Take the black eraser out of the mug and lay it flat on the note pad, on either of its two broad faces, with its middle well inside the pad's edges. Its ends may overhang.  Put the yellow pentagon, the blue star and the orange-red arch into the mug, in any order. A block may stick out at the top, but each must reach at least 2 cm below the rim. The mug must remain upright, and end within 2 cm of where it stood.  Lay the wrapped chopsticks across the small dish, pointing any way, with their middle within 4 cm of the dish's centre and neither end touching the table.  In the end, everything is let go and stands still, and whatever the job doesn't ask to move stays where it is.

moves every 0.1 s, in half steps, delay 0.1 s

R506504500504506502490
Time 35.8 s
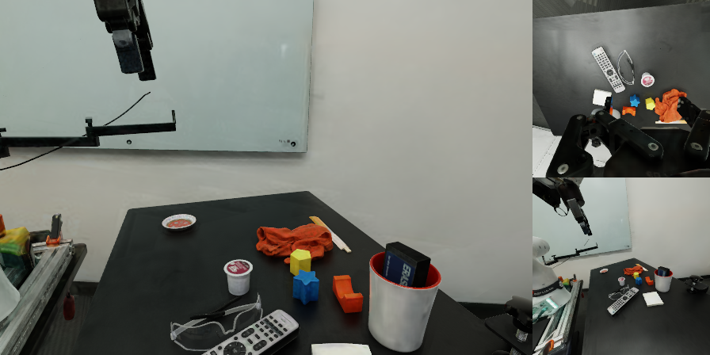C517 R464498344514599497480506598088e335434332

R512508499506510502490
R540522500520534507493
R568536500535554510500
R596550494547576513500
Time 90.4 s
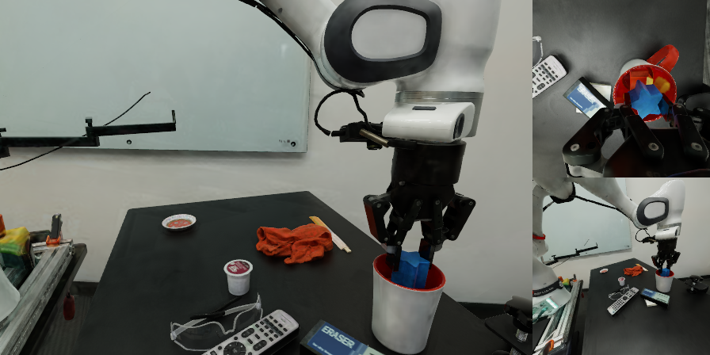C517 R549558338498600499599502510042e443439350

R504512502
R504506504
R502506504502498496518
R502506504502498496518
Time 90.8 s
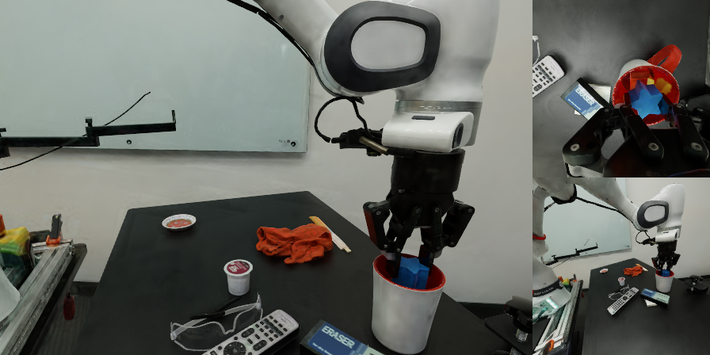C517 R550559338498600499599502510042e444440350

R500506502502500496518
R498504500502500498511
R498502498
hold
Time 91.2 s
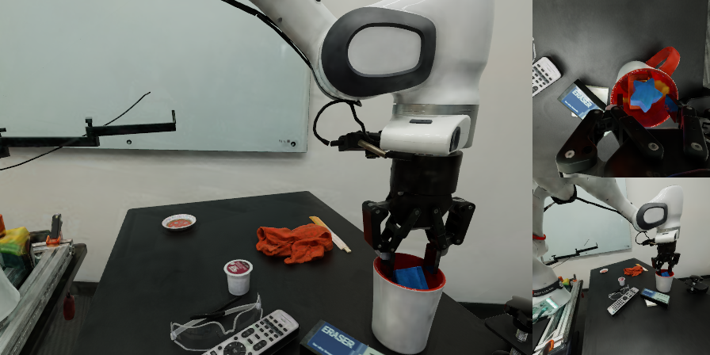C517 R550560338500600499599500511060e444440350

hold
hold
hold
hold
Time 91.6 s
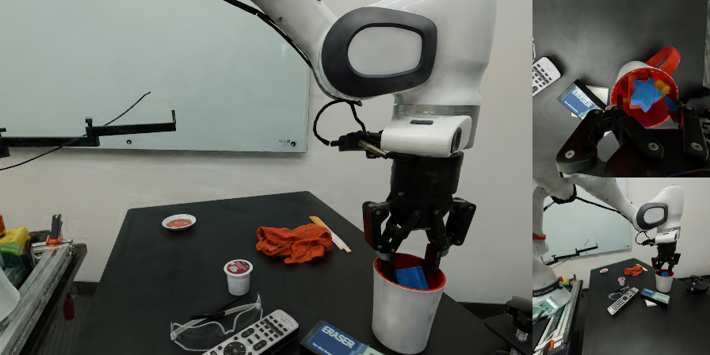C517 R550560338500600500599500510060e444440349

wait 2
R498490500
R498482500
R497466510
R493454520
R486434565496496500481
R474420608494496502481
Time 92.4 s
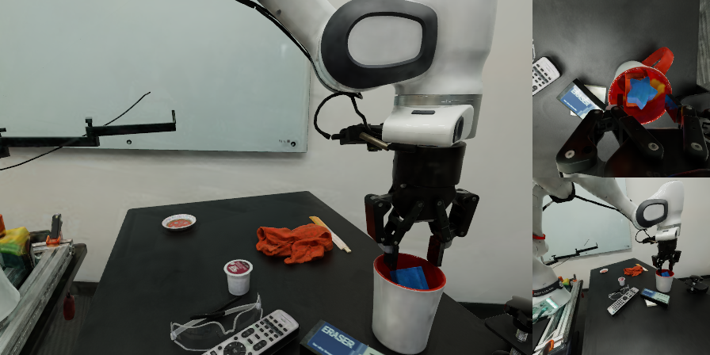C517 R551556339502600501599498511058e442438350

R465434652490494505485
R460454677488496505495
R457478683486496503500
R458494679484496503500
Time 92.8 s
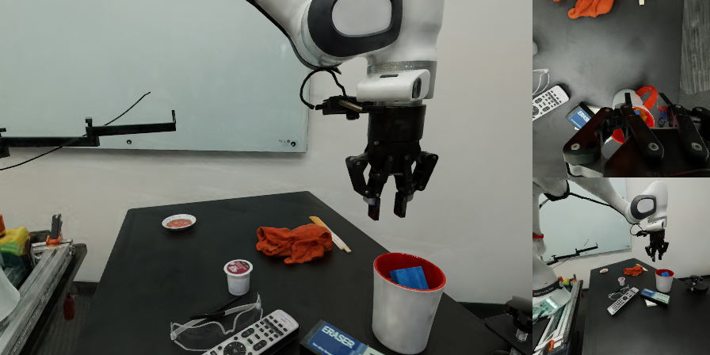C517 R549547363503600500599497516041e437434355

R462500671484498503500
R468498666484498503500
R474498664484498503500
R484498667484498501500
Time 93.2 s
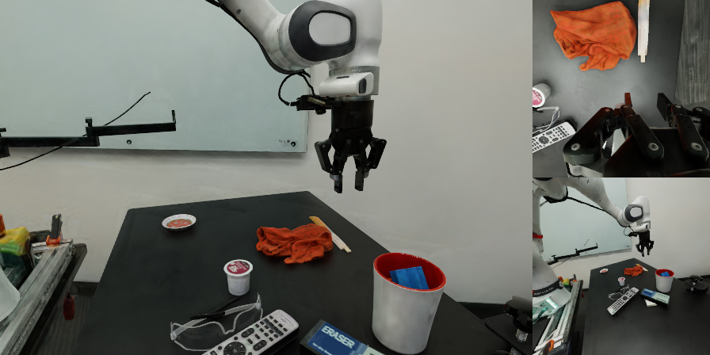C517 R542547392503600497598498521041e434434364

R490502669482498499500
R494504673482498499500
R498508662482498499500
R503510650482500499500
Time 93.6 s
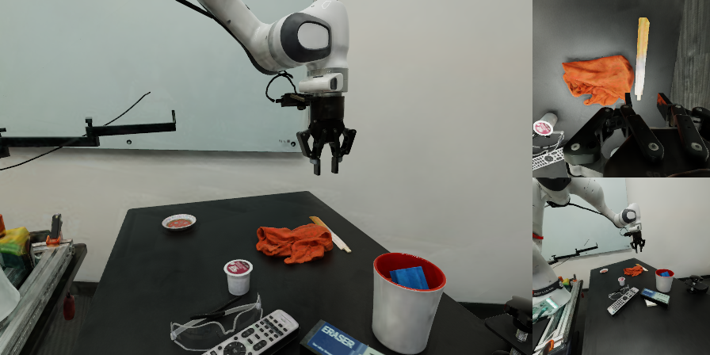C517 R536546419503600494597498526041e433438372

R510532604484502499500
R518556563484504499500
R521598525486504499500
R520630505488506499500
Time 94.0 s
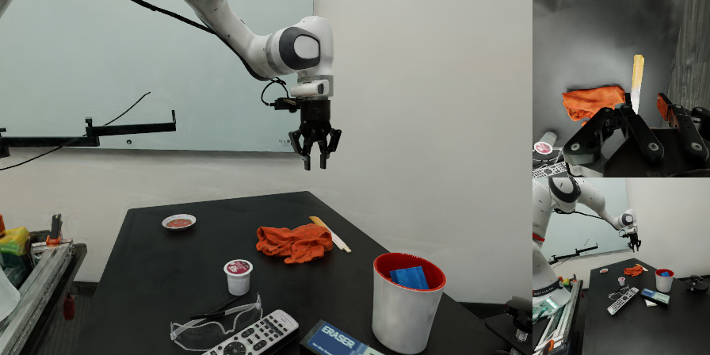C517 R534550436503600492596500528041e436446381

R522644501490506497500
R522648501492506494500
R520612503494504494500
R520576505494504494500
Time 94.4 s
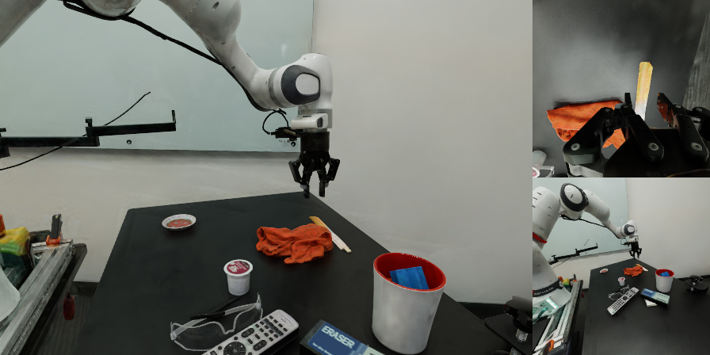C517 R535570436502599489596501528041e440454385

R518536505496504496500
R518510507496506496500
R518500507496506496500
R516500507496506496500
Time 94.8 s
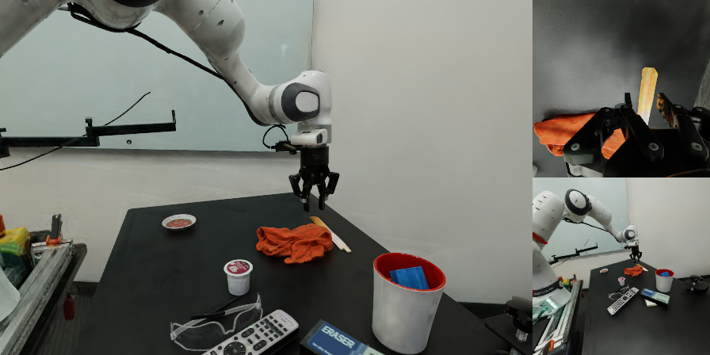C517 R535577436502599489596501528041e442458387

R512502505496504496500
R510506503494504496500
R510506503494504498500
R506506502494502498500
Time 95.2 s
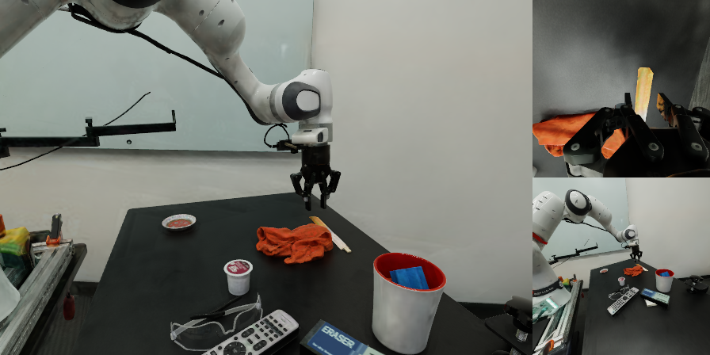C517 R536577436503599489596500527041e443458387

R502504500
hold
hold
R498496498
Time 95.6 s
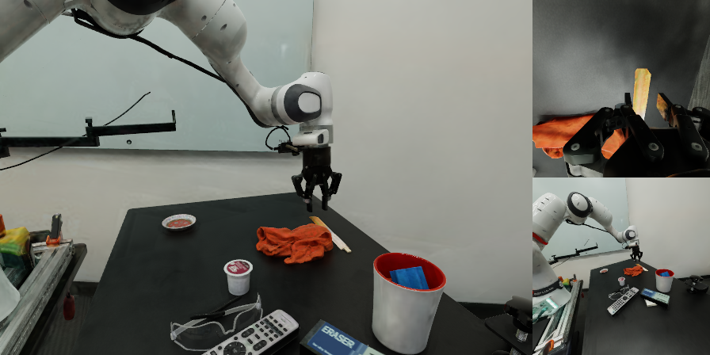C517 R537578437504599487597500526041e443460387

R500496498
R500496496
R500498496
hold
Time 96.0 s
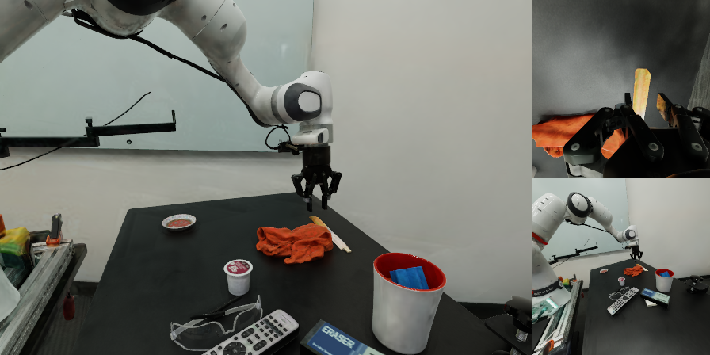C517 R537577437504599486597500526041e443460388

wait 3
R500500496510502503500
R502500492518502505500
R503512490524502507500
R505522488531502508500
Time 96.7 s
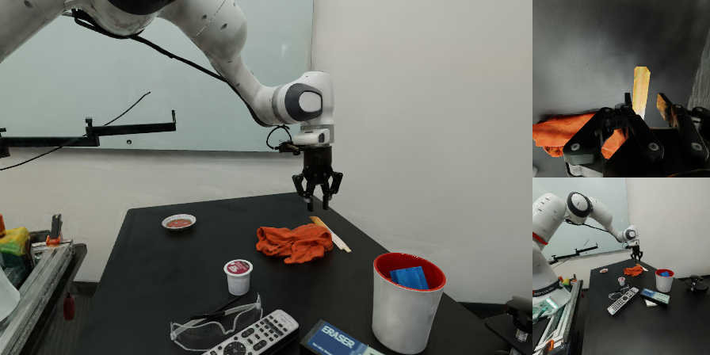C517 R538578436503599488597500525041e444460387

R502530494526500506500
R498532500520498503500
R494530508514498501500
R493530514512498501500
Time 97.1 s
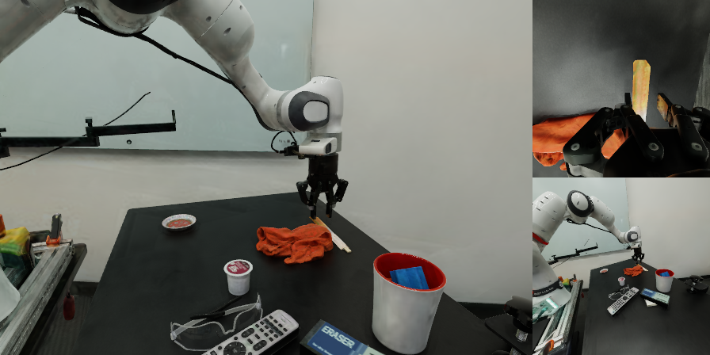C517 R539582433500600495597501523041e446461384

R495526516512498501500
R499520514510498499500
R501516512510498499500
R503512512510498499500
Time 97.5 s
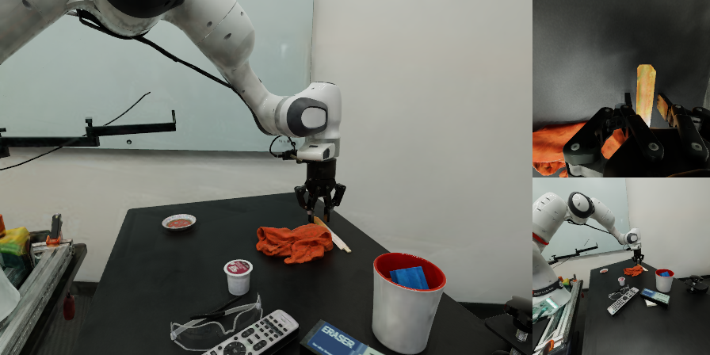C517 R538585433500600495597501523041e447462384

R503510512510498499500
R503510512510498499500
R503510512510498499500
R503510512510498499500
R503510512510498499500
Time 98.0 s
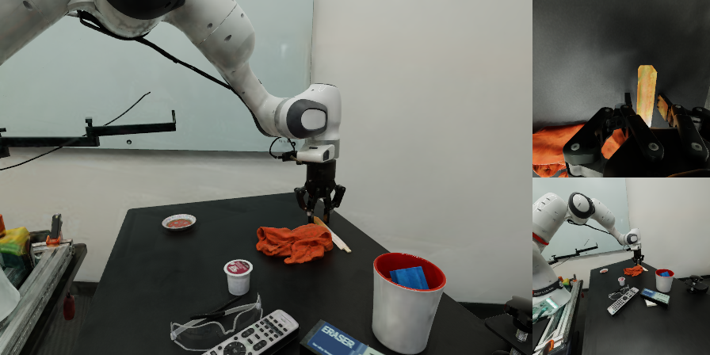C517 R538585433500600495597501523041e447462384

R503508512510498499500
R502506508508498500500
R500506502506498502500
R498506500
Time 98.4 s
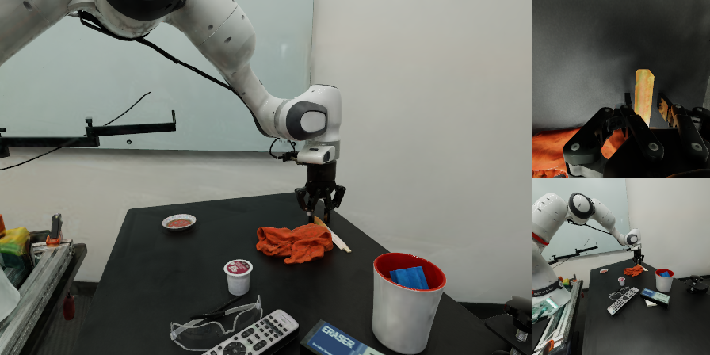C517 R538586435500600499597500524041e447462384

R498506500
R498506498
R496506498
R496504498
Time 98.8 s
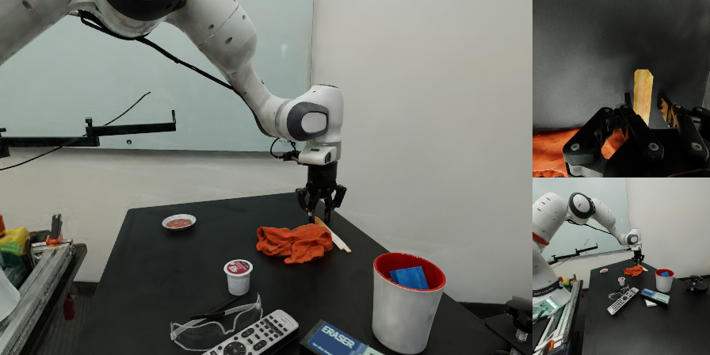C517 R539586435500600500597500524041e448462383

R496506498
R496506498
R496504498
R496504498
R496500498
R496494498
R496494498
R496494498
R496494498500500500460
R496494498500500500460
R496494498500500500463
R498496498500500500473
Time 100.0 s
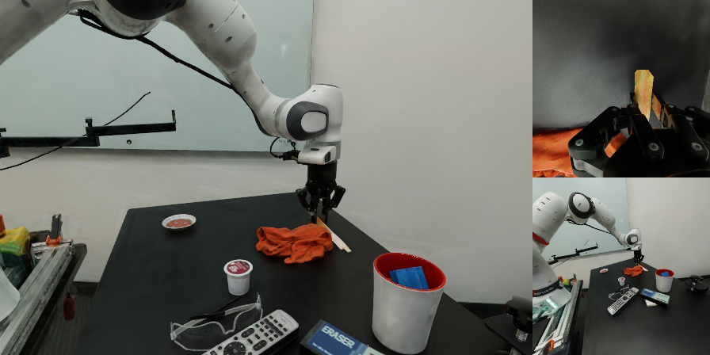C517 R538585435500600500597500524025e447462383

R498496498500500500477
R498496498498500500477
R498496498498500500477
R498496498
R498496498
R498496498
R500496498
R500486498
R500476498
R500436498
R500398498
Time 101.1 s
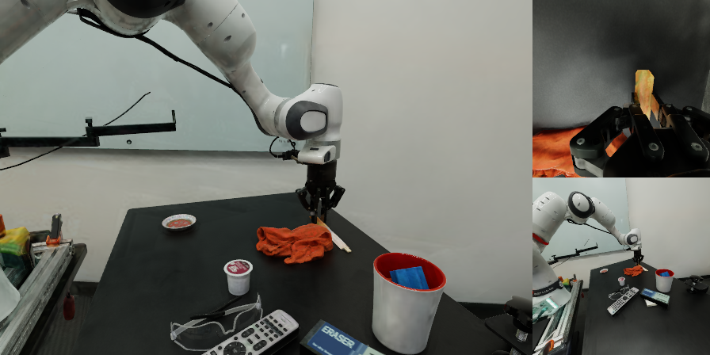C517 R538585435500600501597500524023e447461383

R496378498
R490372497
R452406497
R418444499
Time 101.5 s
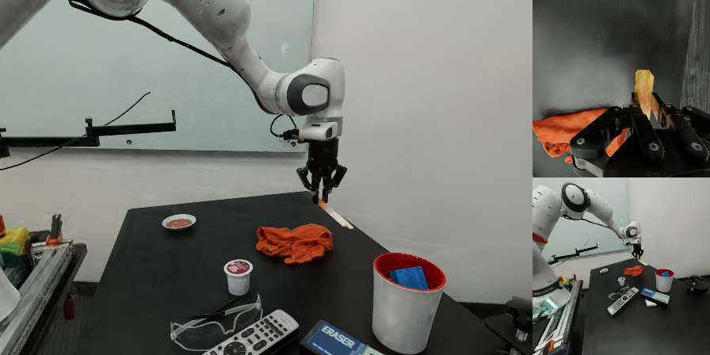C517 R538569436500600502597499524023e443453381

R366476502
R332490506
R312492509498504496490
R304488505498504494490
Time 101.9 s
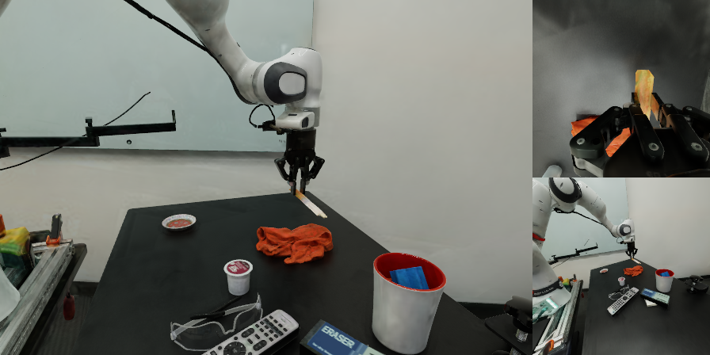C517 R520566439498600501597502526023e434443379

R304482503498504494490
R308480501500504494490
R310480503500506494490
R314480505500506494490
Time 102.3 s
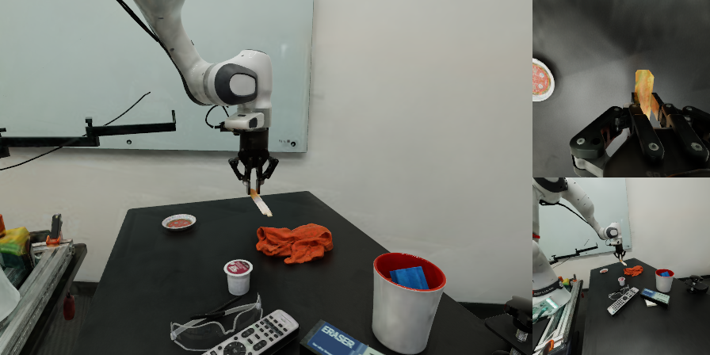C517 R489566441497600500596503526023e420432377

R316482509502504492490
R318484513502504492490
R331510514502504492490
R341536515502504494490
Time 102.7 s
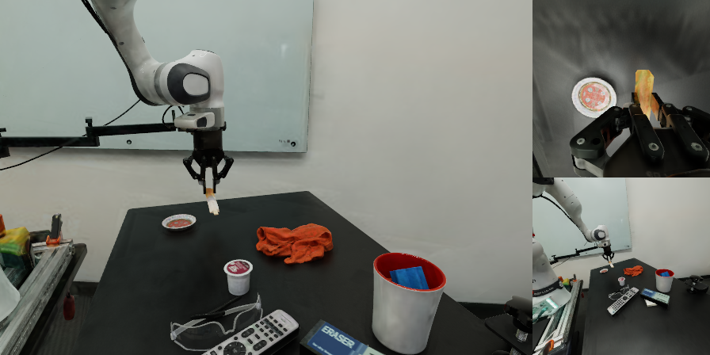C517 R459567443497600499596503526023e408425372

R389544513504504494490
R433544512504506494490
R481524513504506494490
R507510518502506494490
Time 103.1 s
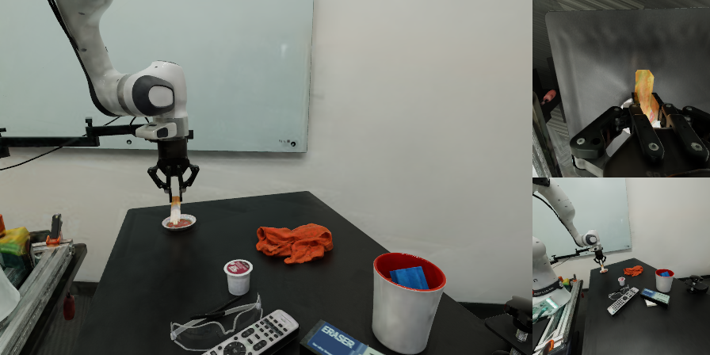C517 R439573443498600499596502526023e403423372

R517502523502504496490
R517500525502504496490
R517500525502504496490
R517500525502504496490
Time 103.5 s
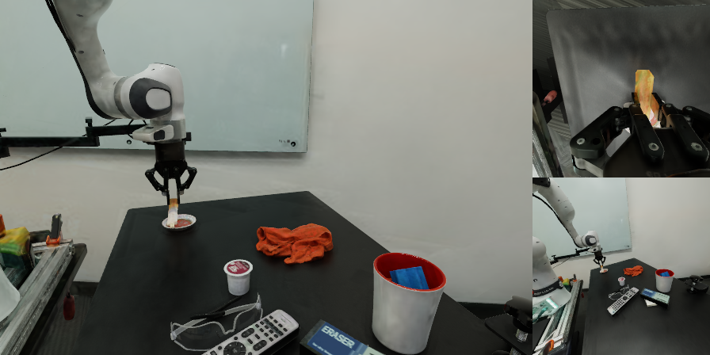C517 R438574442498600499597502525023e403423372

R517500523
R513502517
R509502512
R506502504
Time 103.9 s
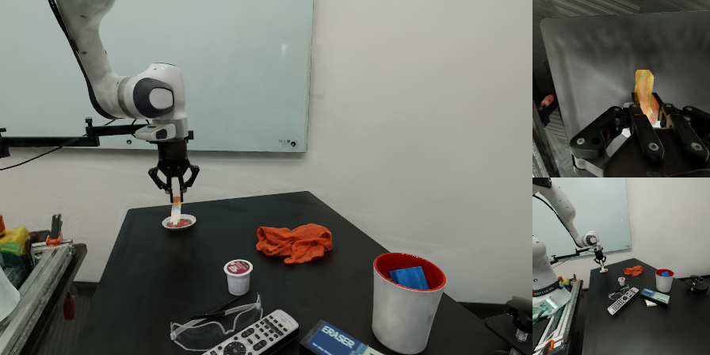C517 R440574445500600500597500524023e404424373

hold
hold
hold
hold
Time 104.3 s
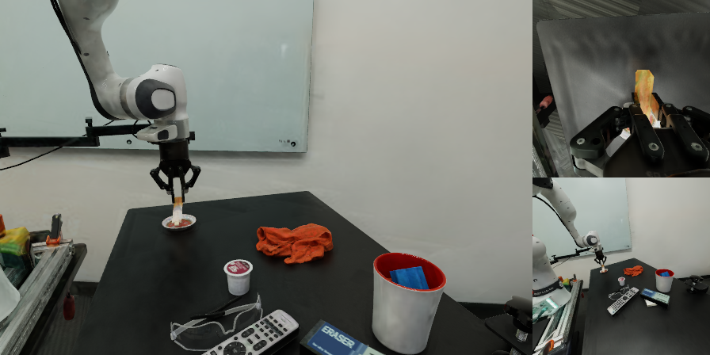C517 R441574445500600500597500524023e404424374

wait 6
R498506498
R498516496
R498526496
R498536496
R498538498
R498536500
R500528500
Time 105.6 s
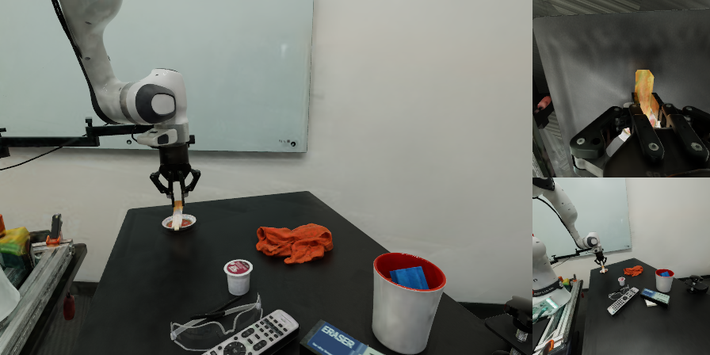C517 R440577445500600500597500524023e405425376

R500520502
R502514502
R502510504
R502508504502500500514
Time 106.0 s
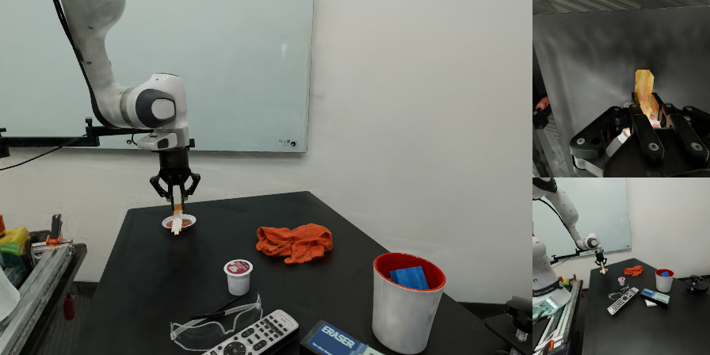C517 R440579444500600500597500524023e406426377

R502508504502500500514
R502508502500500500514
R500508500500500500506
R500506502
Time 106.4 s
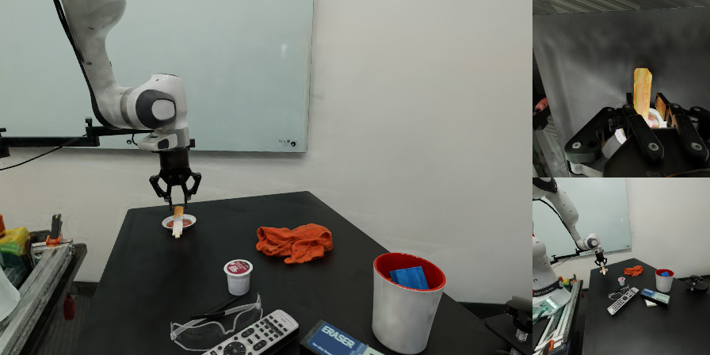C517 R440580445500600500597500524037e406426378

R500504502
hold
hold
hold
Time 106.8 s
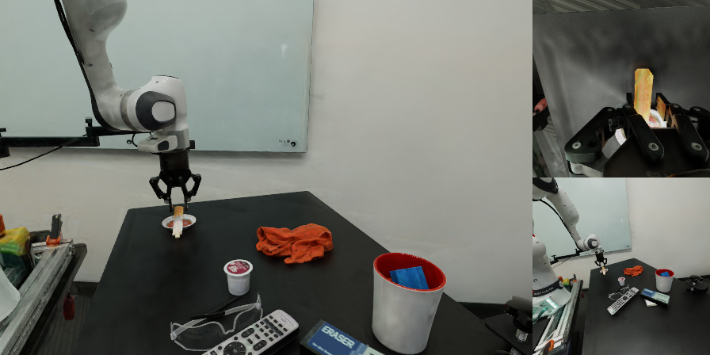C517 R440580445500600500597500524036e406427378

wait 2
R500492502
R500484500
R500450500
R498416498
R496386494
R493366490
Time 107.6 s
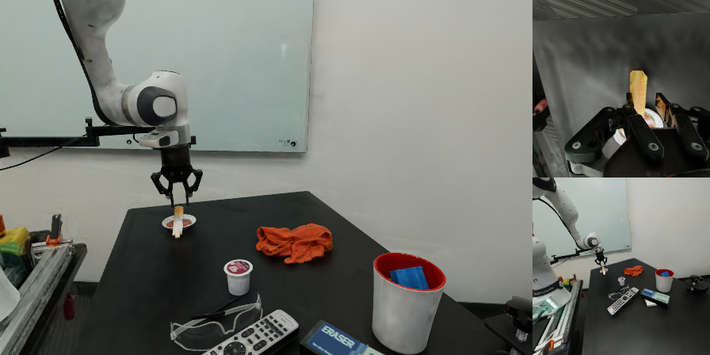C517 R441576446501600501597499524036e405425376

R489388487
R485418485
R483454483
R481480481
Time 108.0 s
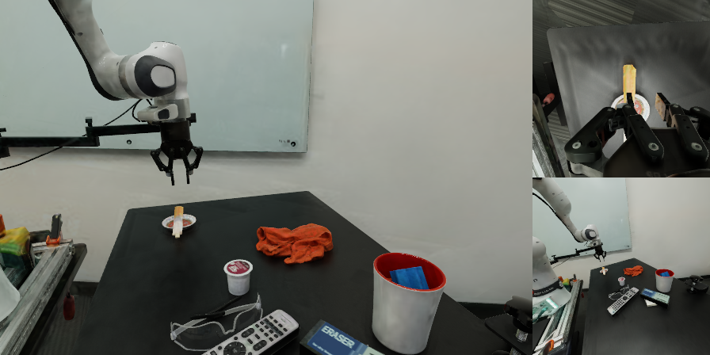C517 R443561447502600502597498524036e400420366

R481492481
R481496483
R481494483
R483494485
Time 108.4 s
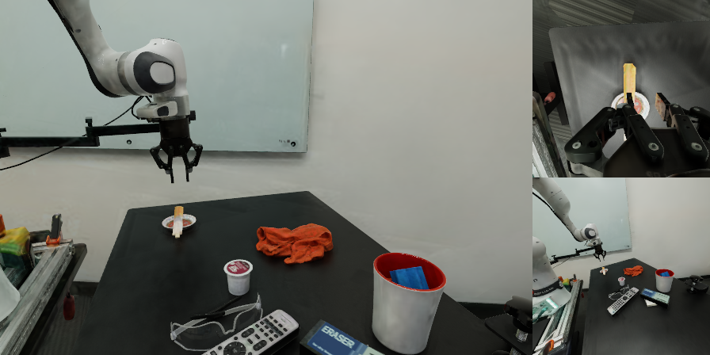C517 R442560446502600501597498524036e399420365

R485494487
R488492493
R492494494
R496496498
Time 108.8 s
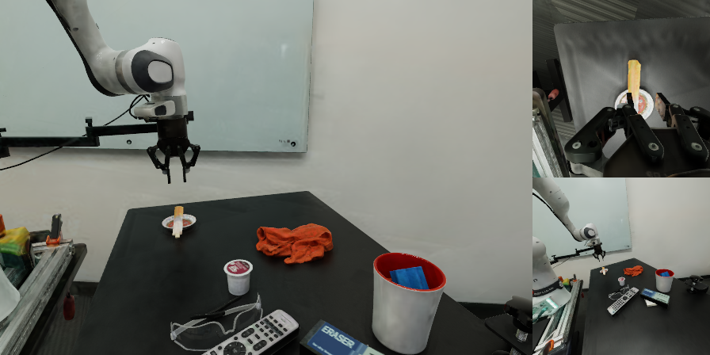C517 R441559445501600500597499524036e398419364

hold
hold
hold
hold
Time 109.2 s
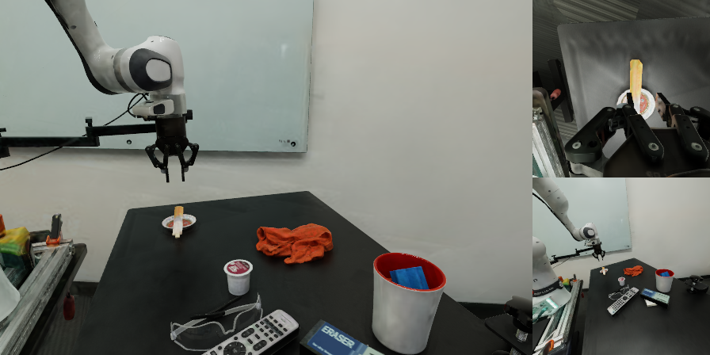C517 R440559445500600500597500524036e398419363

hold
hold
hold
hold
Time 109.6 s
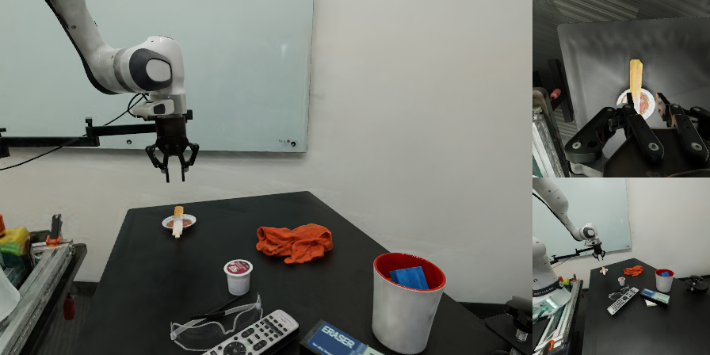C517 R440559445500600500597500524036e398419363

hold
hold
hold
hold
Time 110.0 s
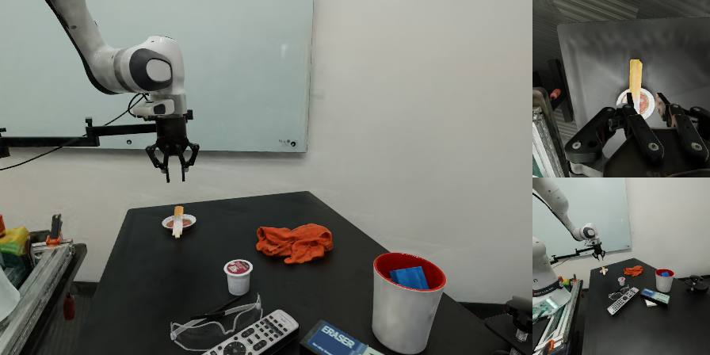C517 R440559444500600500597500524036e398419363

hold
hold
hold
hold
